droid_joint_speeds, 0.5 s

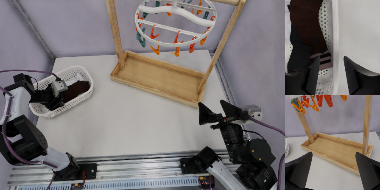R joints 34 5 44 -29 26 6, 152 -284 351, 98 13 18, 16 -97 -17, 86. L joints 26 92 73 -58 38 84, 330 387 134, 44 -47 -77, -84 -50 -18, 46. Camera -126 -29 888, 52 -1 -85, -5 -100 -2

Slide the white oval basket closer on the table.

[0.00, 0.00, 0.00, 0.00, 0.00, 0.00, 0.00, -0.10, 0.04, -0.27, 0.41, -0.04, -0.15, 0.47]
